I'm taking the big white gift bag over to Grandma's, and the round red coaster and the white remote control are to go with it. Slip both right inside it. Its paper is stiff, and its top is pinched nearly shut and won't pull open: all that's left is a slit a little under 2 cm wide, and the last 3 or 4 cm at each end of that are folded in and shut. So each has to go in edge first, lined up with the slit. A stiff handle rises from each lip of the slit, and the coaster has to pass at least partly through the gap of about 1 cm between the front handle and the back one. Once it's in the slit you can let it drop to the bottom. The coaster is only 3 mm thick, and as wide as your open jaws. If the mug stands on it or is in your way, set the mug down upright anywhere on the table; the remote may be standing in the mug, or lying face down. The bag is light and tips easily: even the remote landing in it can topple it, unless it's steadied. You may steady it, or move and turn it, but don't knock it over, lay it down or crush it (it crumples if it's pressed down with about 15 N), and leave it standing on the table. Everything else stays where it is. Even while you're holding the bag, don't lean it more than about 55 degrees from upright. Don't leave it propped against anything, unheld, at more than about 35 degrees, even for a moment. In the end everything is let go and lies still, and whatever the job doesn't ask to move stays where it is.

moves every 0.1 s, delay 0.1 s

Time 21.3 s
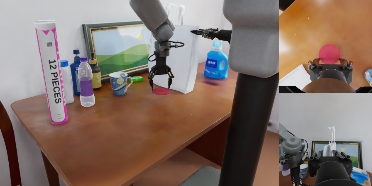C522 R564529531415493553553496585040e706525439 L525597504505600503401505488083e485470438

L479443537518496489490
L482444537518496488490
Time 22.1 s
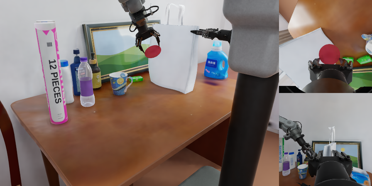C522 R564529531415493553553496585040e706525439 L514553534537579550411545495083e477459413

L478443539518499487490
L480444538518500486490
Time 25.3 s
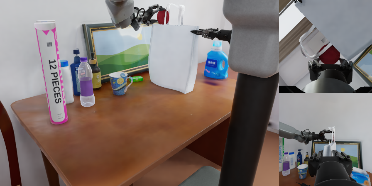C522 R564529531415493553553496585040e706525439 L530515572573501568453573549083e483483433

L497502499
L498501500
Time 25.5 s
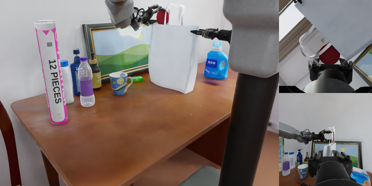C522 R564529531415493553553496585040e706525439 L530515571573501568453573549083e483483433

hold
hold
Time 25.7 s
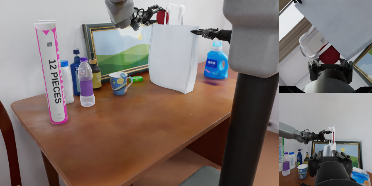C522 R564529531415493553553496585040e706525439 L530515571573501569453573549083e483483433

hold
R500500500500500500517 L500500500500500500514
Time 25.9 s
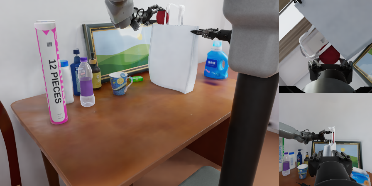C522 R564529531415493553553496585040e706525439 L529515571573501569453573549083e483483433

R500500500500500500517 L500500500500500500507
R500500500500500500513 L500500500500500500506
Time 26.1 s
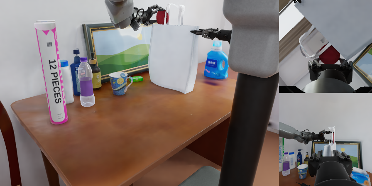C522 R564529531415493553553496585049e706525439 L529515571573501569453573549085e483483433

hold
hold
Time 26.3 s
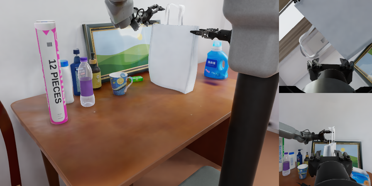C522 R564529531415493553553496585057e706525439 L529515571573501569453573549088e483483433

hold
hold
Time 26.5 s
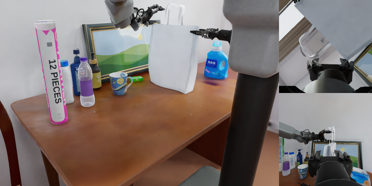C522 R564529531415493553553496585058e706525439 L529515571573501569453573549088e483483433

L493498492
L485496485
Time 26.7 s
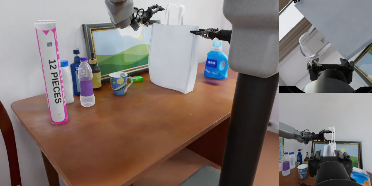C522 R564529531415493553553496585058e706525439 L529515571573501569453573549088e483483432

L475494477
L472492472
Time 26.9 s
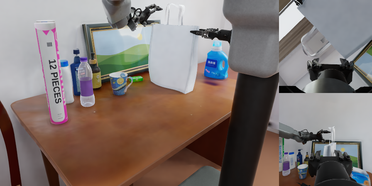C522 R564529531415493553553496585058e706525439 L525515567573501569453573549088e481483429

R515501491 L472493473
R530502482 L475494476
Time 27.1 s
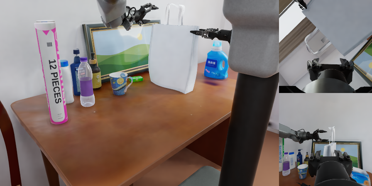C522 R565529530416493553553496585058e707523439 L519513561573501569453573549088e479481424

R535506478 L488496487
R534507479 L497498496e499503495
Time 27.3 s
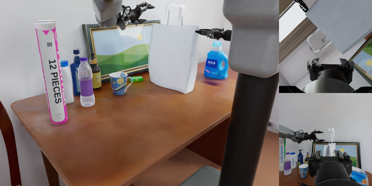C522 R572529526416492553553496585058e710515435 L514513557573501569453573549088e478480420

R520505487e513469494 L503498500e500504499
R507504496e506488501 L501498500
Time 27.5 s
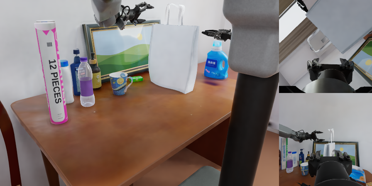C522 R578530523416493553553496584058e714507432 L514513557573501569453573549088e478481419

hold
hold
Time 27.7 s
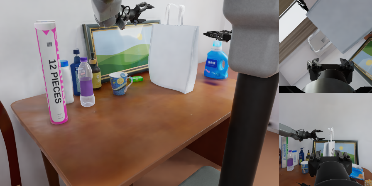C522 R578531522415494553553496585058e715505432 L514512557573501569453573549088e478481419

hold
hold
hold
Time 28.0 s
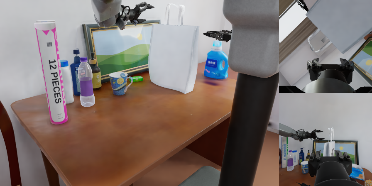C522 R578531522415494553553496585058e715505433 L514512557573501569453573549088e478481419

hold
hold
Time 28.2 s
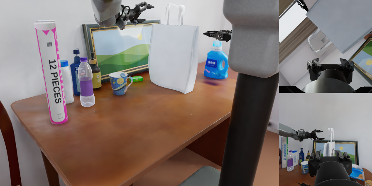C522 R578530522415494553553496585058e715505433 L514512557573501569453573549088e478481419

hold
hold
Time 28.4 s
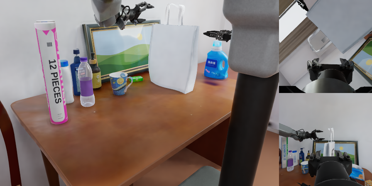C522 R578530522415493553553496585058e715505433 L514512557573501569453573549088e478481419

hold
hold
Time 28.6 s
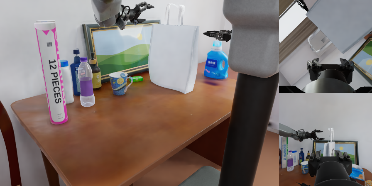C522 R578530522415493553553496585058e715505433 L514512557573501569453573549088e478481419

hold
hold
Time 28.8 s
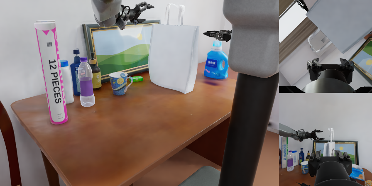C522 R578530522415493553553496585058e715505433 L514512557573501569453573549088e478481419

hold
hold
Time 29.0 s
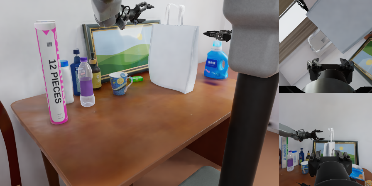C522 R578530522415493553553496585058e715505433 L514512557573501569453573549088e478481419

hold
hold
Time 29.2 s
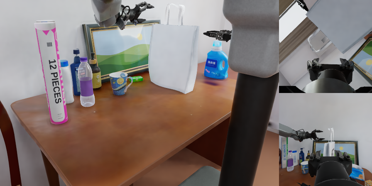C522 R578530522415493553553496585058e715505433 L514512557573501569453573549088e478481419

done
